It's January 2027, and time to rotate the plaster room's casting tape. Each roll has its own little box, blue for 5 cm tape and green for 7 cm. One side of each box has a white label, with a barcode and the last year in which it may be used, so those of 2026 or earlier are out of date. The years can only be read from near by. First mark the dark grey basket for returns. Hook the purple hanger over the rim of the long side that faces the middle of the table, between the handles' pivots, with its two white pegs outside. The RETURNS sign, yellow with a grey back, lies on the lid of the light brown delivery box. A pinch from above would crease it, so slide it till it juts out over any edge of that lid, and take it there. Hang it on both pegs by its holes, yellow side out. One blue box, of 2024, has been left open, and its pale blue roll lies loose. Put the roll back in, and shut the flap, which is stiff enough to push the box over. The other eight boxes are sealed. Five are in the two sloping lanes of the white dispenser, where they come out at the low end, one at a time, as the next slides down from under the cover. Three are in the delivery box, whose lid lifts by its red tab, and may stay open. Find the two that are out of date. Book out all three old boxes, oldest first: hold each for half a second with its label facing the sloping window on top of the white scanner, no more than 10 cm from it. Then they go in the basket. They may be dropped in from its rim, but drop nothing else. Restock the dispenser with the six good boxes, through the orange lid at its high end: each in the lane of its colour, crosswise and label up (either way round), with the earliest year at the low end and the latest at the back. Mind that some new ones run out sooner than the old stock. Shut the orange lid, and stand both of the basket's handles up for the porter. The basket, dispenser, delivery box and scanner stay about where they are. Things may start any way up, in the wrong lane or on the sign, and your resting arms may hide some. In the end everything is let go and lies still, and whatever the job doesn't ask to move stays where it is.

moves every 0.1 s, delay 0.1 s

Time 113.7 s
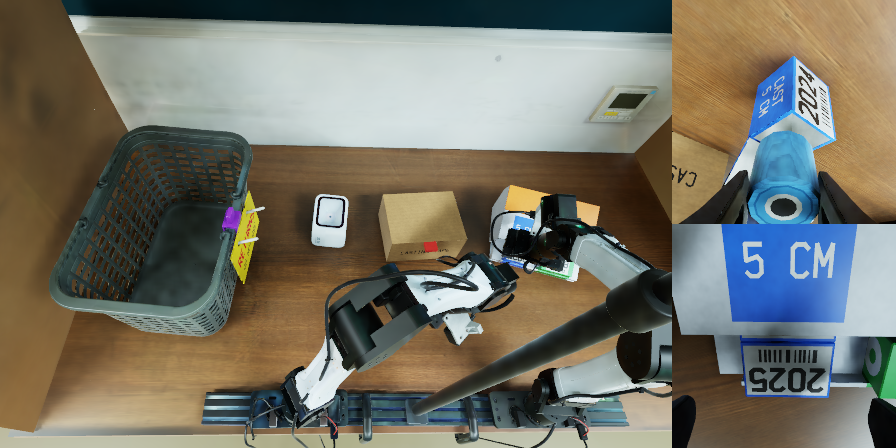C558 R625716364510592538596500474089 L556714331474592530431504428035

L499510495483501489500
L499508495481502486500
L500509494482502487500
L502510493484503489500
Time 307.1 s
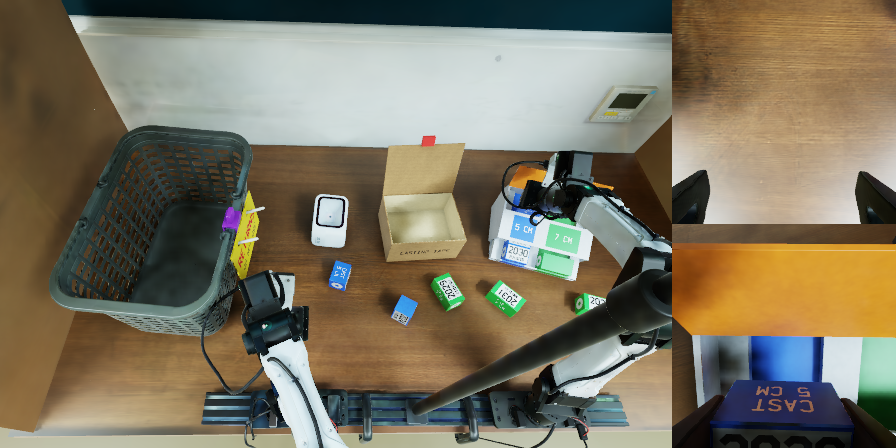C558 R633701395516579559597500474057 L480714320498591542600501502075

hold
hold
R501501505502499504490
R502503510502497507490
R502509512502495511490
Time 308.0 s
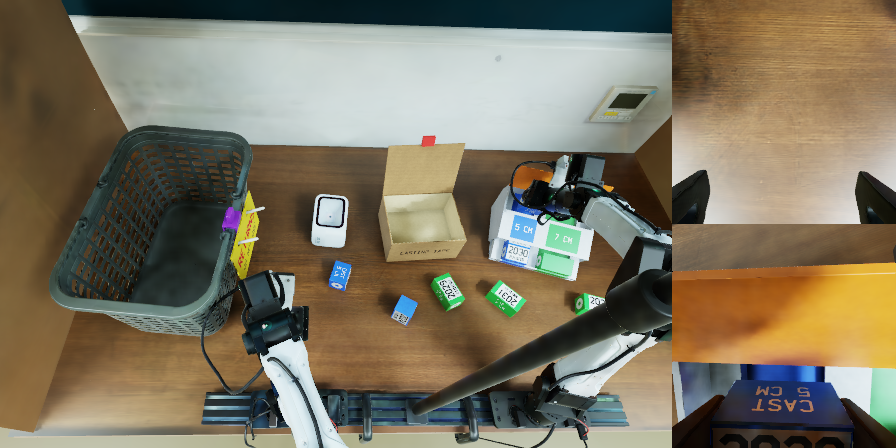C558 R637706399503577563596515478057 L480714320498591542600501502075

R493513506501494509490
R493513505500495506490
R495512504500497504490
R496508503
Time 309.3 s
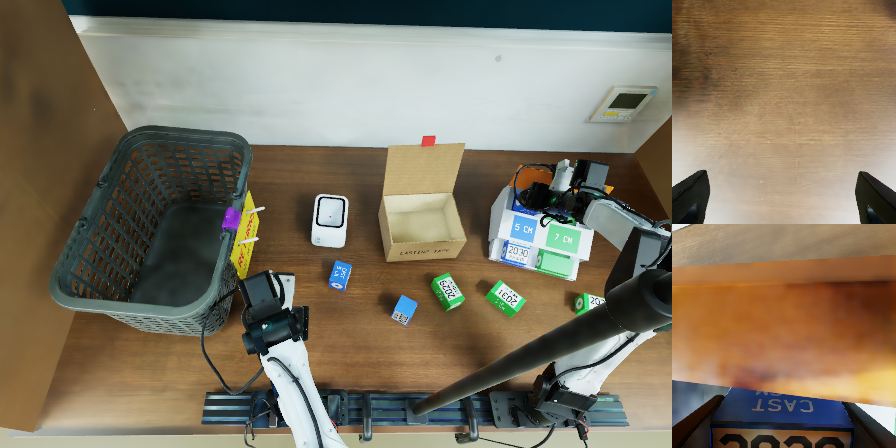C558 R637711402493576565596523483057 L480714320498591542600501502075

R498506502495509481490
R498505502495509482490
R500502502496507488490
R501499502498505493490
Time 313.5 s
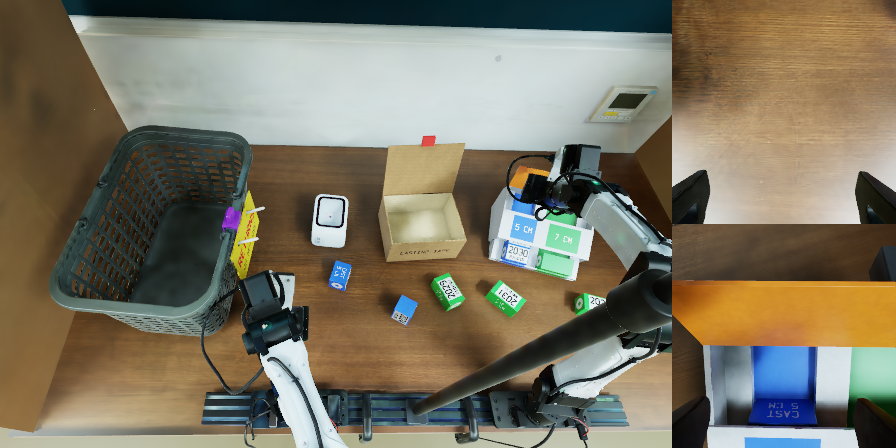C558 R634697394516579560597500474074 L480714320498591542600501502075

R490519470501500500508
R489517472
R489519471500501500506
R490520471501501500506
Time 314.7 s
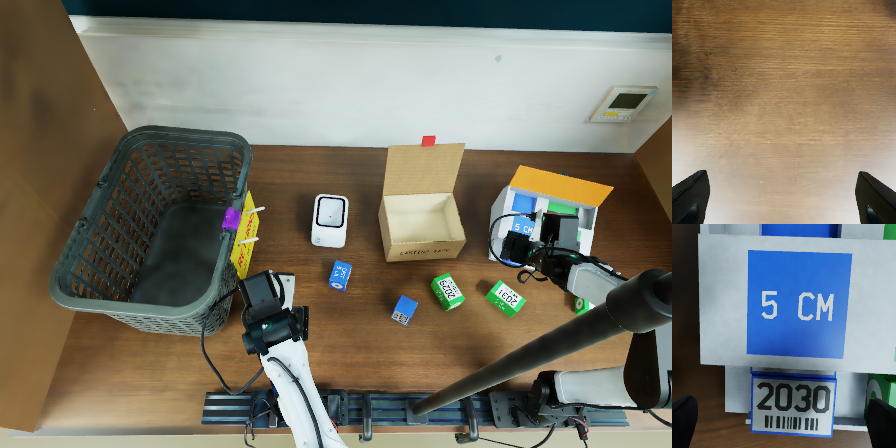C558 R624714368514576563597500478087 L480714320498591542600501502075

R500506491501504500500
R500506492500504500500
R500506493500503499500
R501506493500504499500
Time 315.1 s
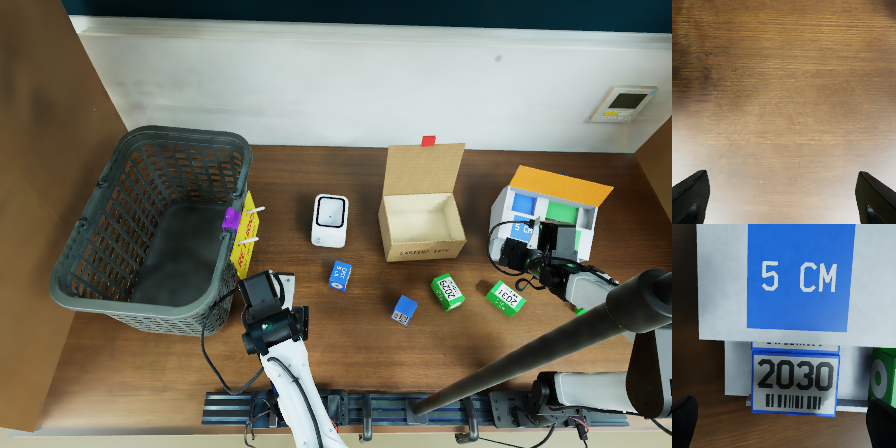C558 R623716365514576563597501477087 L480714320498591542600501502075

R501506492500504499500
R501504494500504499500
R502502497500503499500
R502501499500503500500
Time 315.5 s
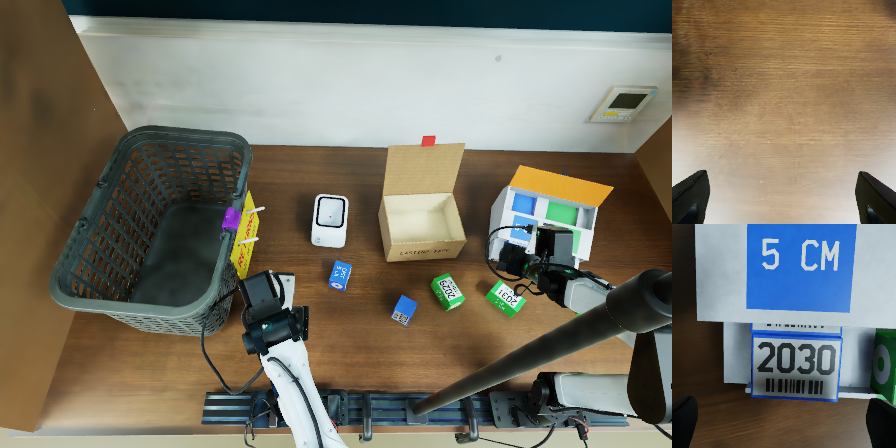C558 R623718363514576563597501477087 L480714320498591542600501502075

R502501499500503500500
R502501499500503500500
R503502499500503500500
R502501500500503499500
R502501499
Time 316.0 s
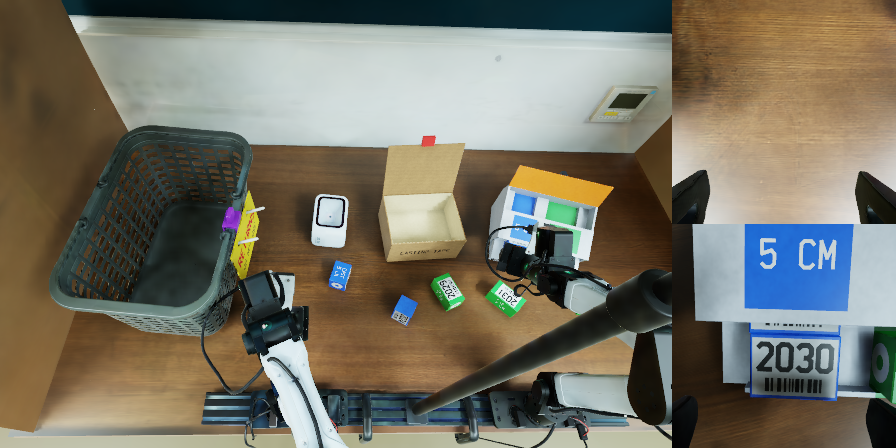C558 R623718362515576564597501476087 L480714320498591542600501502075

hold
hold
hold
hold
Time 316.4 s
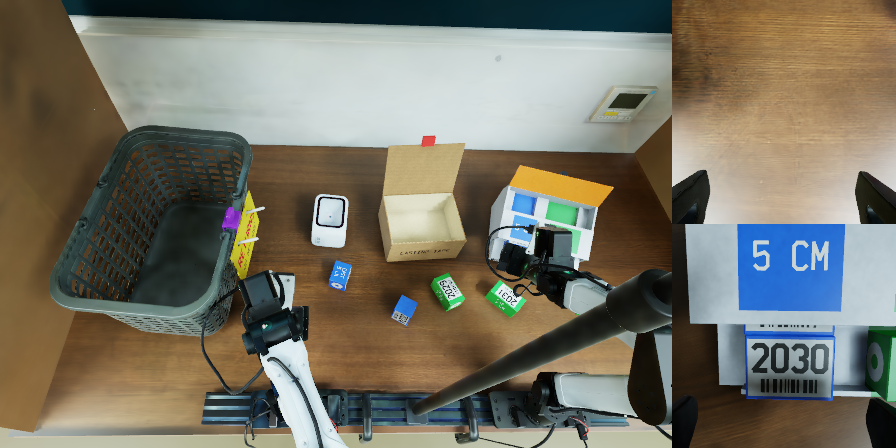C558 R624718362517575563597500474087 L480714320498591542600501502075

hold
R503505504
R507509509500501500500
R508514512
R509516512498501500500
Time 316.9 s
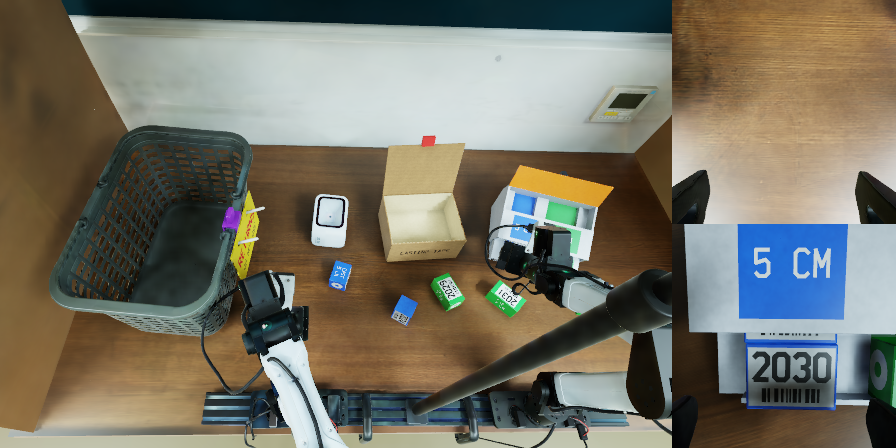C558 R624719364517575564597500474087 L480714320498591542600501502075

R509516513
R508514516
R506512519
R505510520
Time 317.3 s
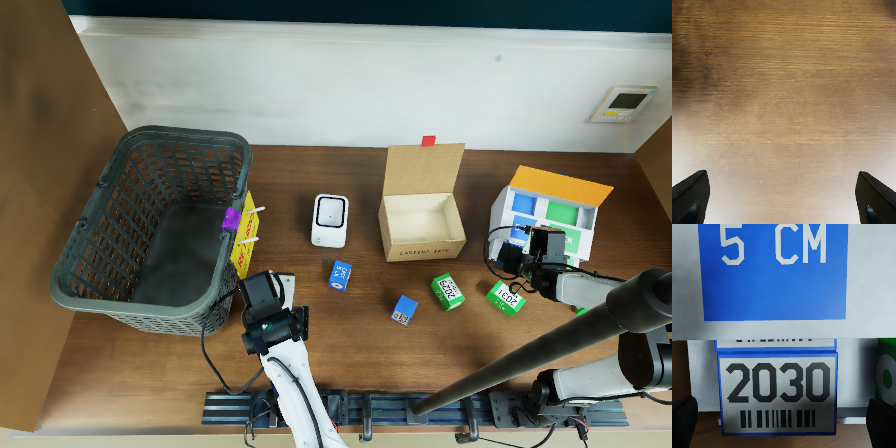C558 R626726366519576562596500471087 L480714320498591542600501502075

R504504517
R503499513
R502495511502498501495
R501494511502498501495
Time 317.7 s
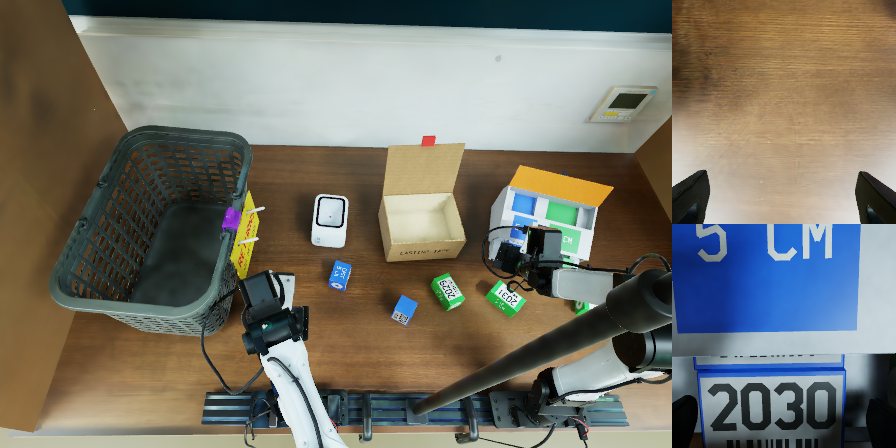C558 R627729368519577561596499471087 L480714320498591542600501502075

R501495511502498501490
R501495511502498501490
R501497508501498500490
R500499504500498500490
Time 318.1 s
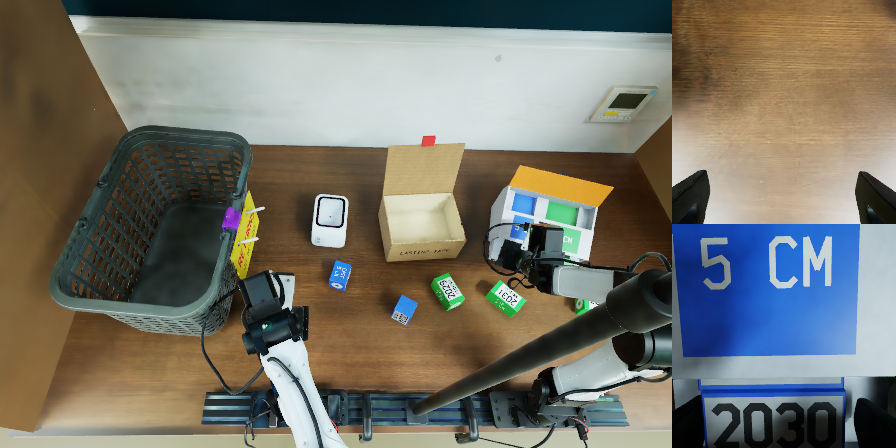C558 R628728370519576562596500471073 L480714320498591542600501502075

R500500502500499500490
R500500501500500500490
R500500500500500500490
R501500500500501500490
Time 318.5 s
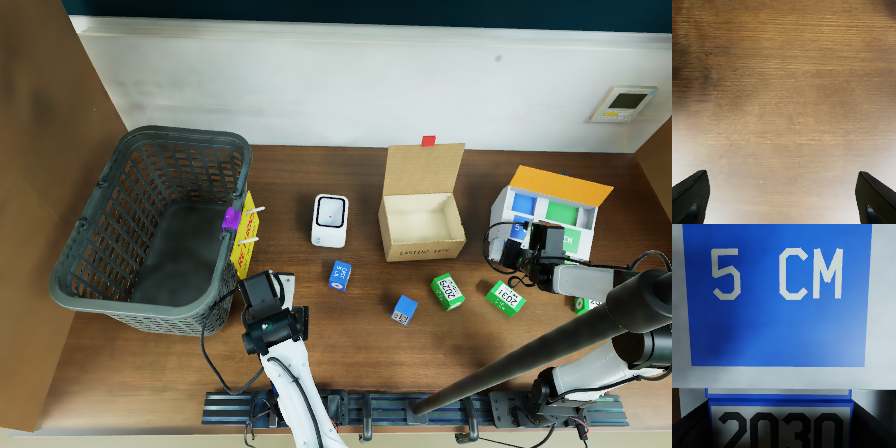C558 R627728371517576563596501473059 L480714320498591542600501502075

R502500500500501499490
R502500500500501499495
R502500500500501499495
R501495500500501499495
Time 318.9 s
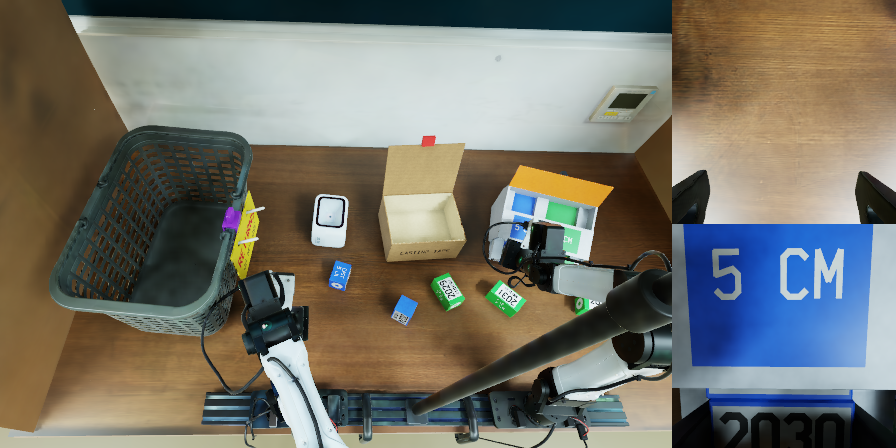C558 R627728371517576563596501473058 L480714320498591542600501502075

R502491500500501499505
R500483498
R497476495501500499500
R496468490
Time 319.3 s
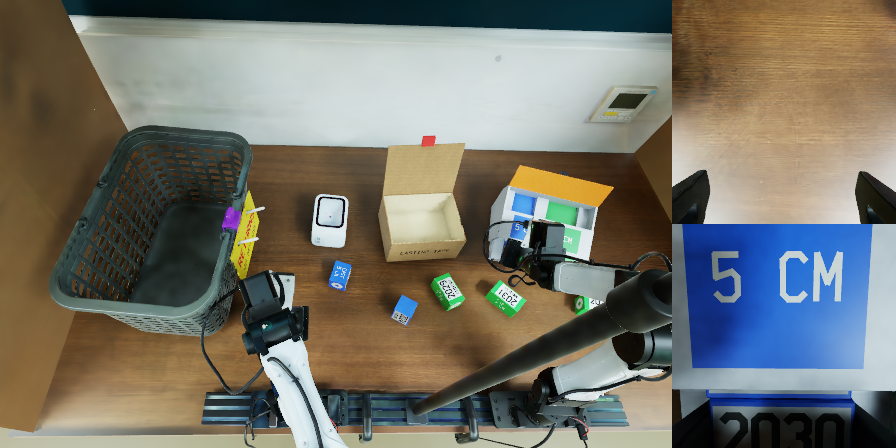C558 R627727371517577561596500473058 L480714320498591542600501502075

R497463488503500499500
R498471492503501499500
R497481498504500500500
R497486503504500500500
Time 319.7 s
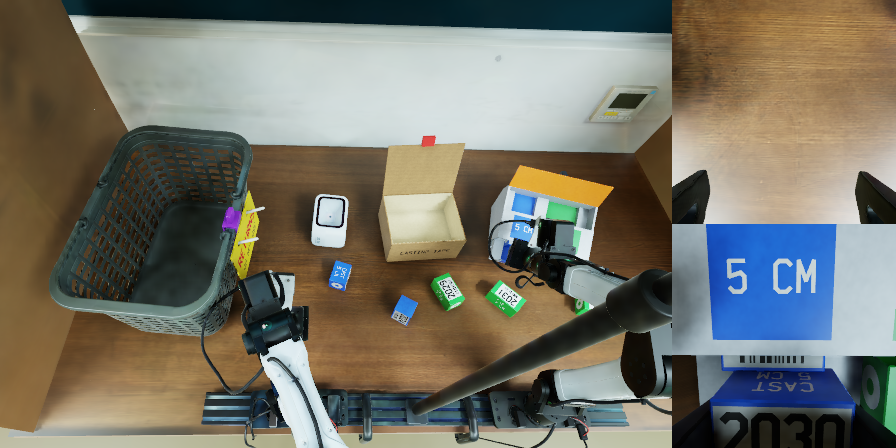C558 R627720367517578560596500473058 L480714320498591542600501502075

R497486503504500500500
R497486503504500500500
R497486503505500500500
R497487504504500500500
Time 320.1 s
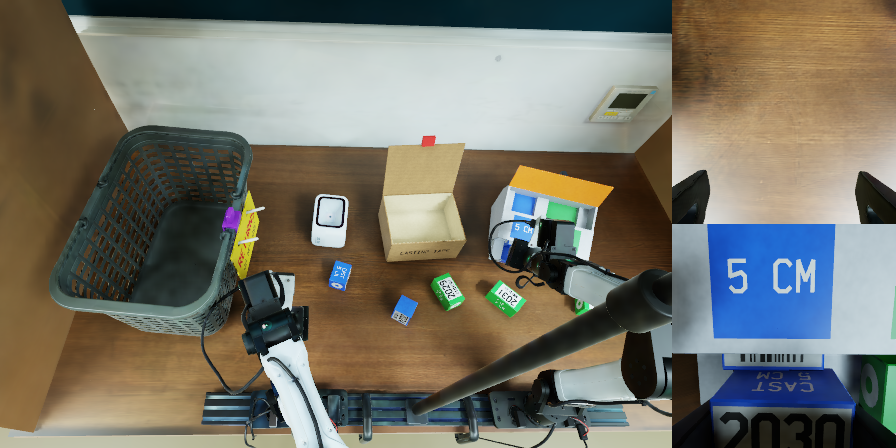C558 R627720366517578560596499473058 L480714320498591542600501502075

R498491503503500500500
R499495503
R499496503
R499496502
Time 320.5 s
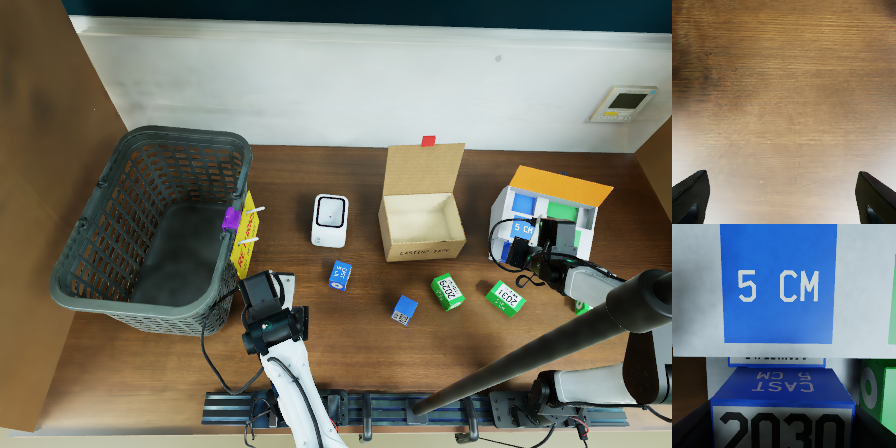C558 R626718367517577562596500474058 L480714320498591542600501502075

R500496502
R500497502
hold
R500506497
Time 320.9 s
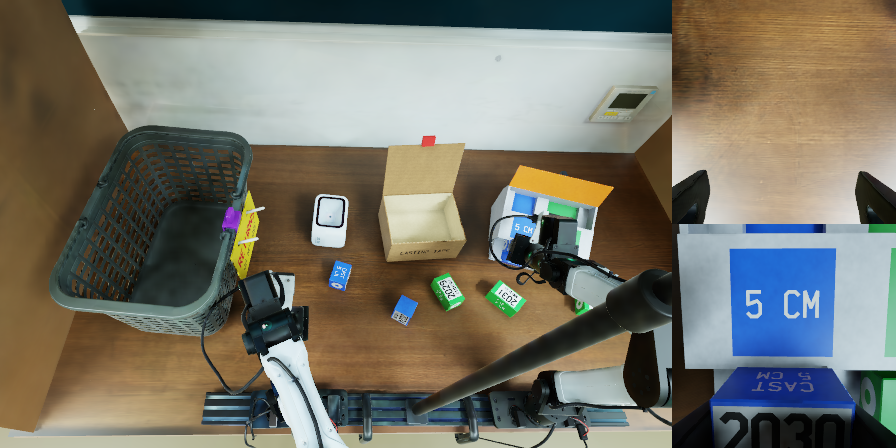C558 R626715368517575564596500474058 L480714320498591542600501502075

R500507497
R500506497
R500506497
R502496500498502501500
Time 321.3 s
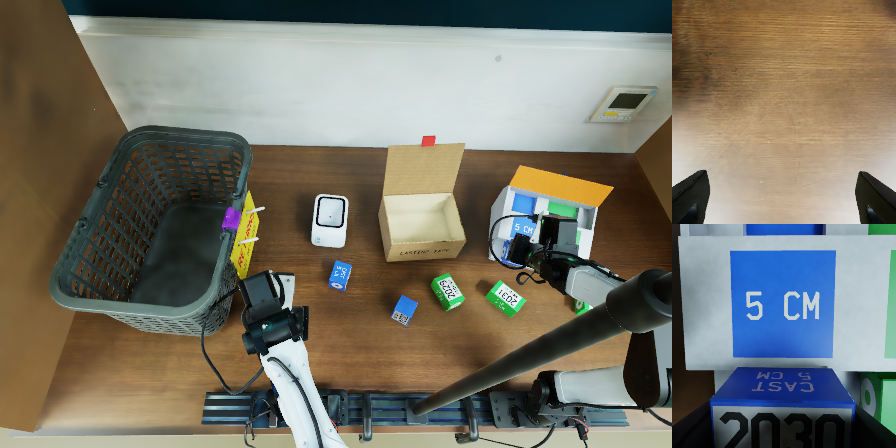C558 R626715368517575564596500473058 L480714320498591542600501502075

R503486504497504502500
R505471514497504502500
R507458525499504502500
R510461534499502501500
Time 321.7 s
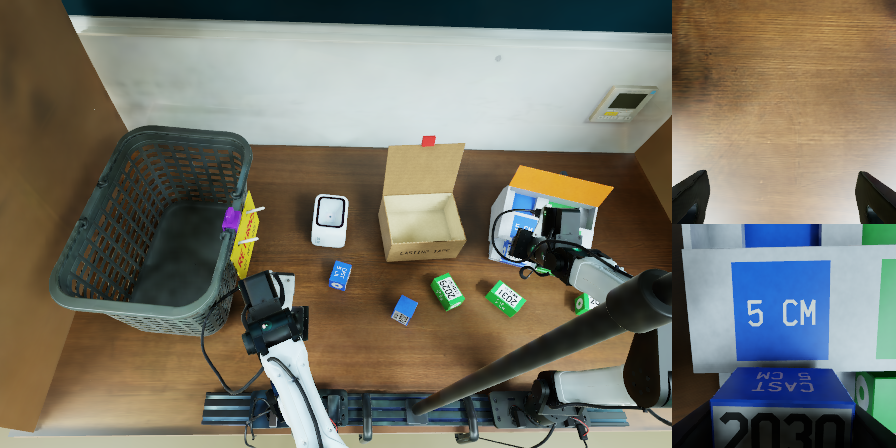C558 R626710370517578560596501471058 L480714320498591542600501502075

R512472537497500500500
R512488534496499499500
R509497528497497499500
R507502522497496499500
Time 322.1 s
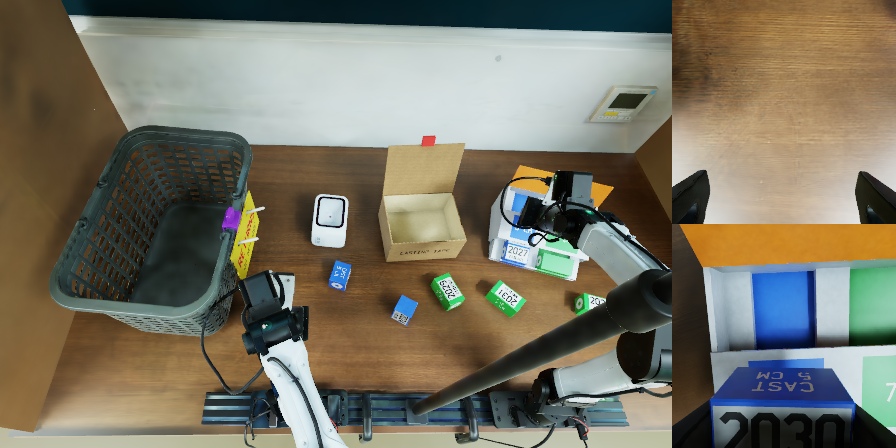C558 R629699382519578560595501469058 L480714320498591542600501502075

R506504514497496499500
R505505512498496500500
R504506511498496500500
R504506512499496500500
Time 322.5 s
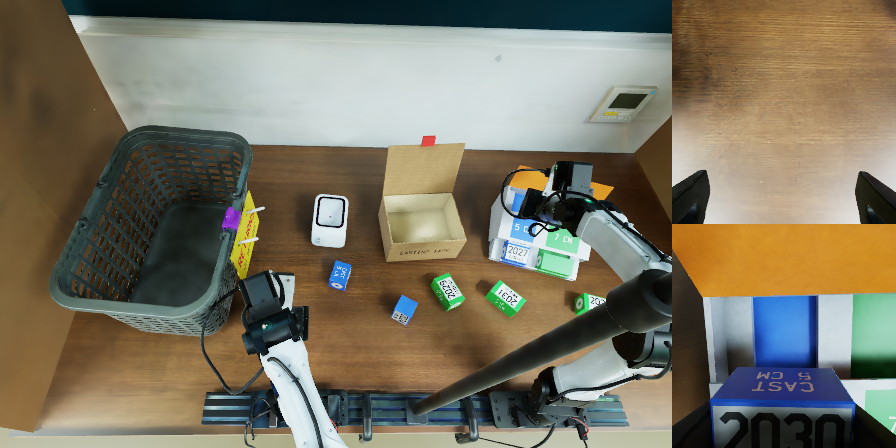C558 R631699387519578560596500470058 L480714320498591542600501502075

R503506512499497500500
R503505512500497501500
R504505512500497501500
R504505511500497501500
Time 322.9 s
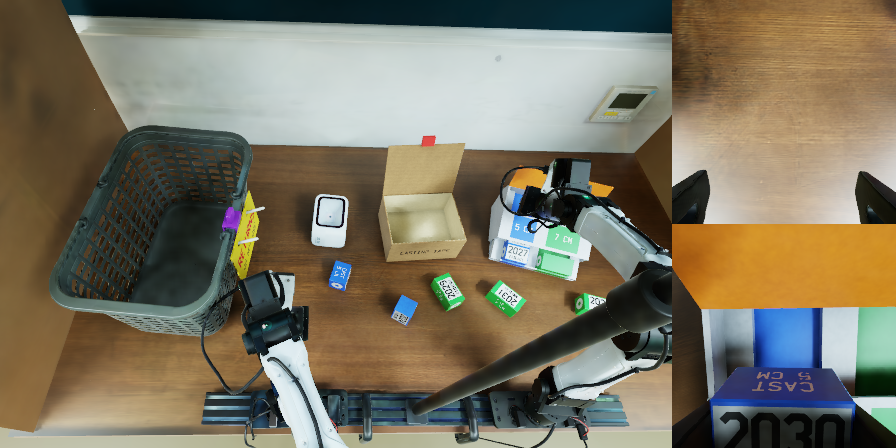C558 R631700390518578560596500472058 L480714320498591542600501502075

R503504509
R502504506
R502503504
R502503504
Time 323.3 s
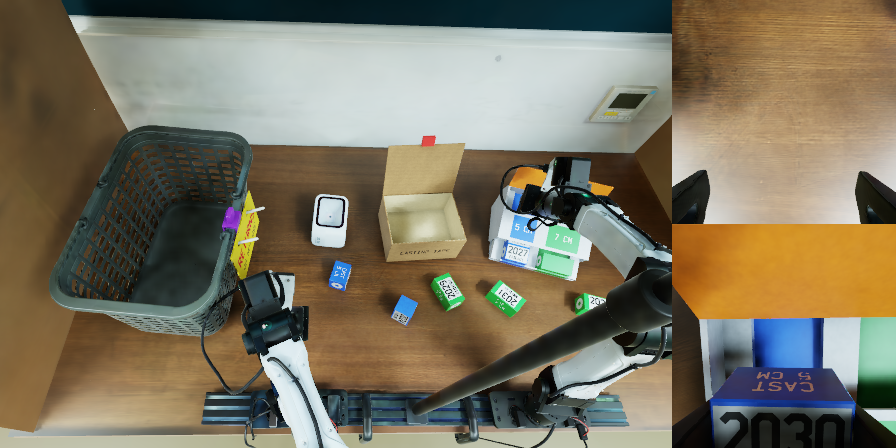C558 R632700392518578561596500472058 L480714320498591542600501502075

R503503504
R503503504
R502502503
hold
hold
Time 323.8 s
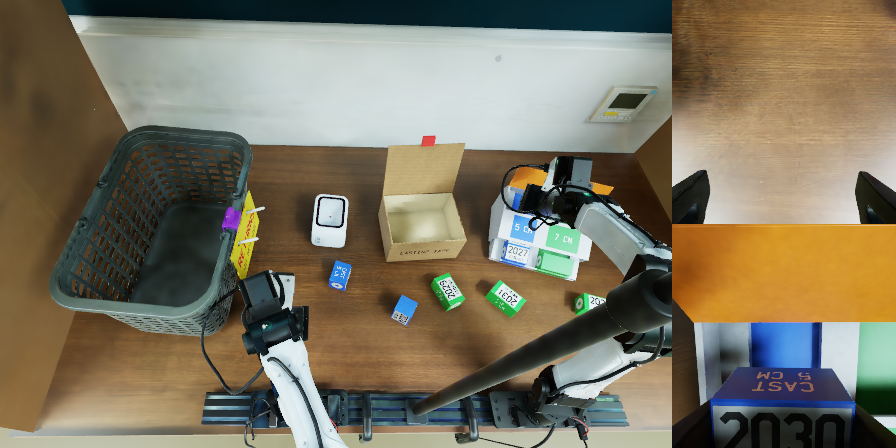C558 R633701392517578560596500473058 L480714320498591542600501502075

hold
hold
hold
R502503505501498503490
R503505511502496507490
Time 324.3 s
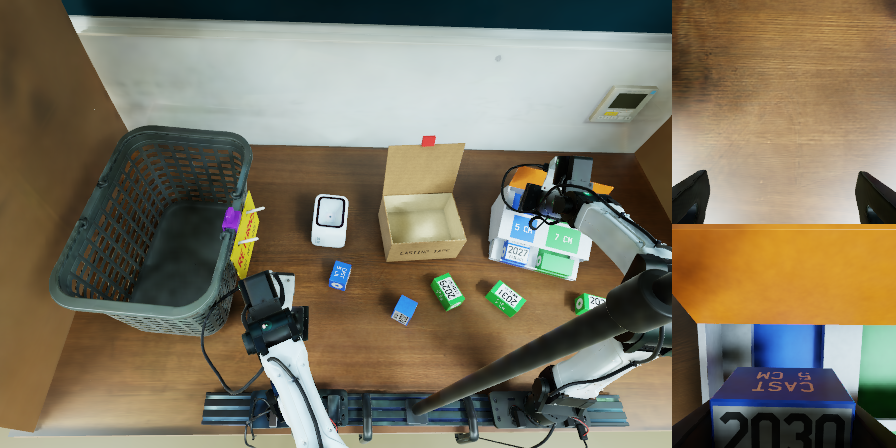C558 R633701393516578561597501474058 L480714320498591542600501502075

R503509514503494511490
R500512513503492513490
R497515510503491514490
R494517509502490514490
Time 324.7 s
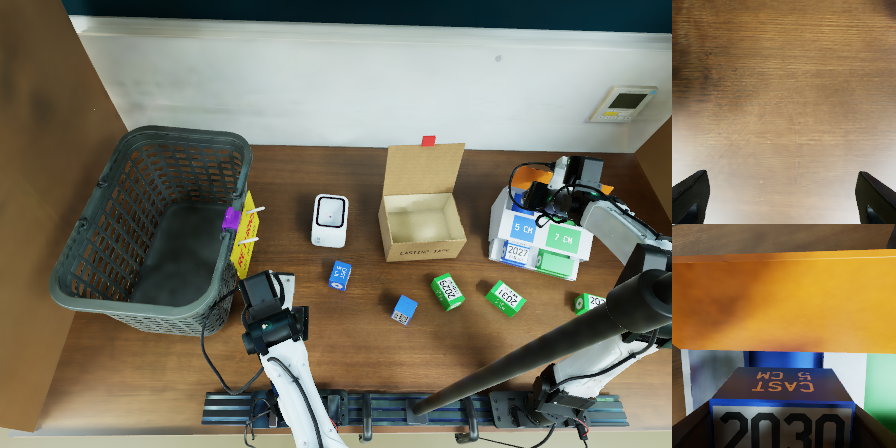C558 R636704397506576564597511477058 L480714320498591542600501502075

R493516506502492512490
R492514505501493509490
R492512503501495506490
R494514502500496504490
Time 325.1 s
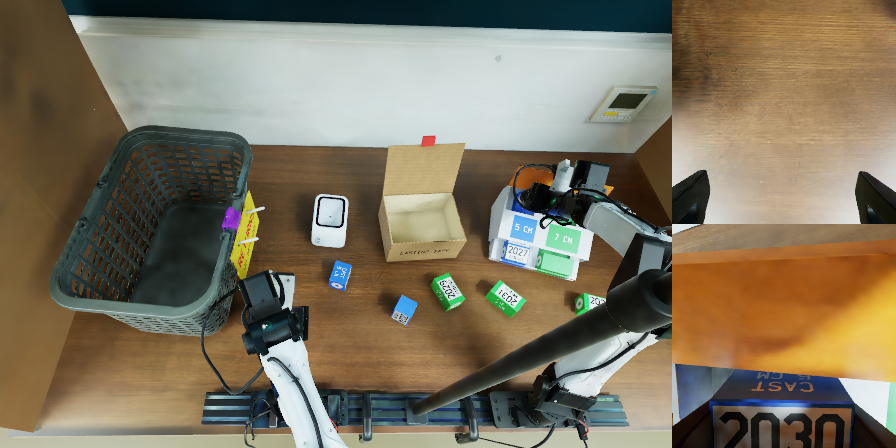C558 R636708400495574567596521484058 L480714320498591542600501502075

R495511500499498502490
R496509497498499502490
R496506497
R496505497
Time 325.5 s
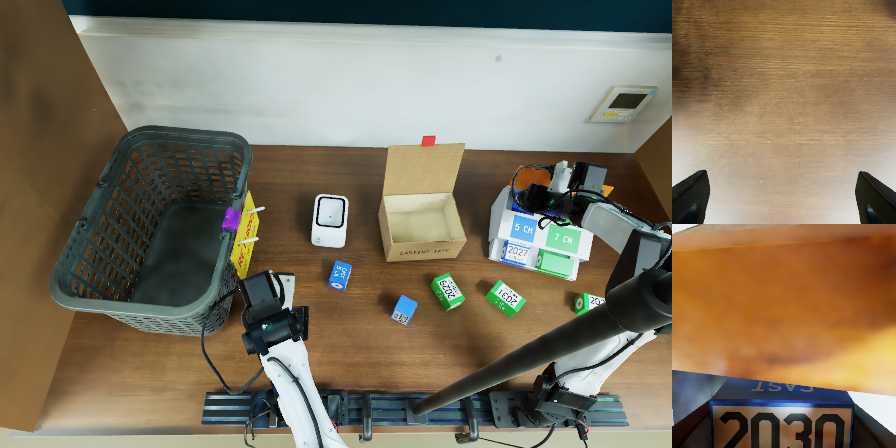C558 R636710401493574567596523485058 L480714320498591542600501502075

R500505496
R503505495
R504506495498500498490
R503507496497501494490
R498508497496504488490
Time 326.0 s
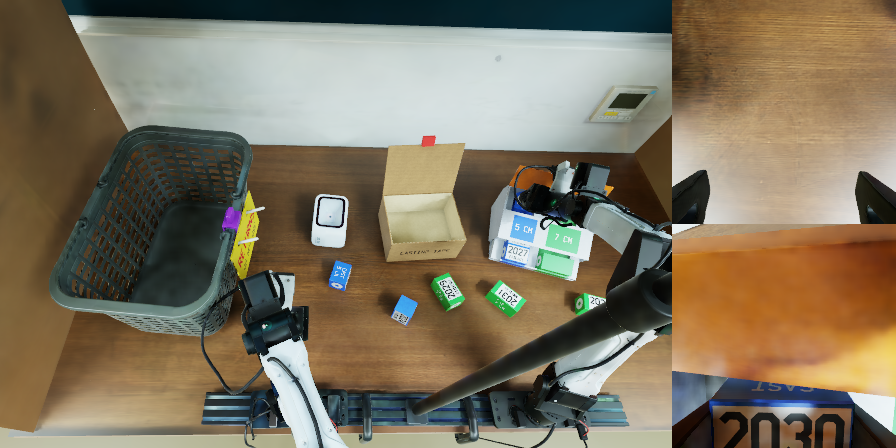C558 R637710401492574567596523485058 L480714320498591542600501502075

R497509498494507483490
R497510499494509482490
R497509499494509483490
R500509498495508488490
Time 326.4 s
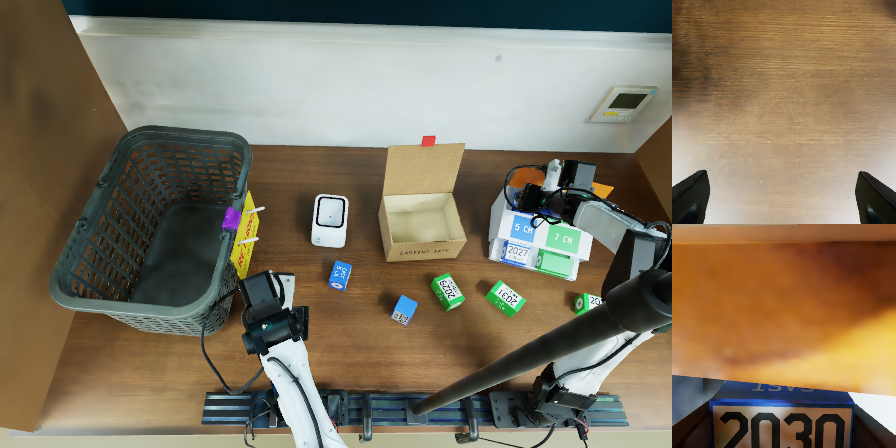C558 R636711402502576565598512482058 L480714320498591542600501502075

R501510496496506492490
R501512495496505496518
R501512495496504497518
R501511495496504498511
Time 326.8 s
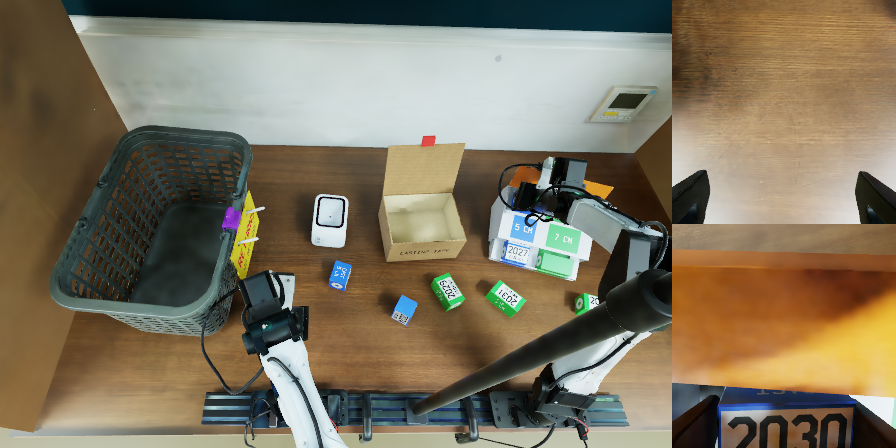C558 R635710402511576564598503479063 L480714320498591542600501502075

R499508496497503498500
R498506496498502499500
R499505496
R498499492
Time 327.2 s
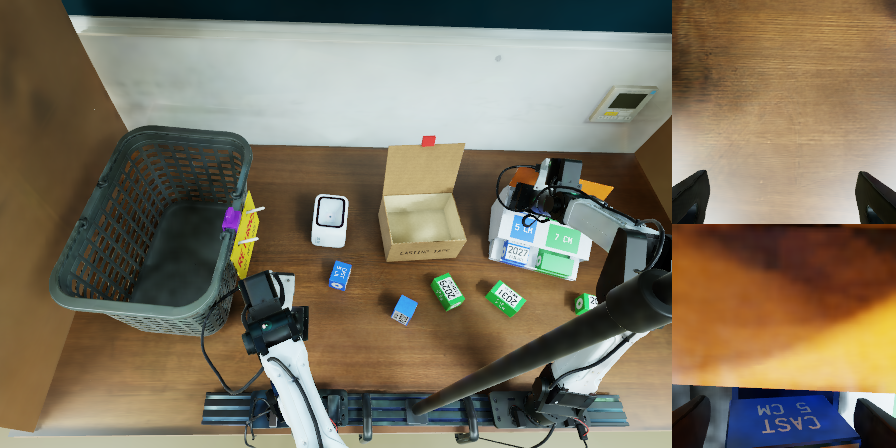C558 R636712402515577562597500477074 L480714320498591542600501502075

R497493487
R496485484
R496476483
R496462485503500500500
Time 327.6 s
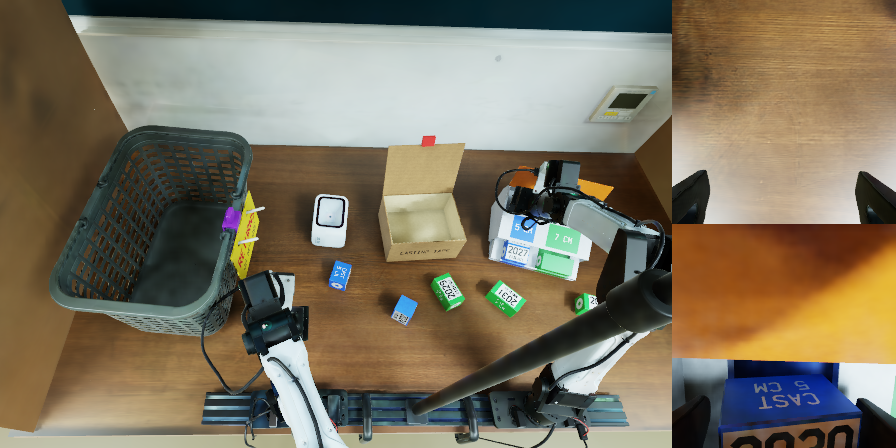C558 R635713399515580559597500476074 L480714320498591542600501502075

R496455486504500500500
R496453489505499500500
R497451494506499500500
R498458500507499500500
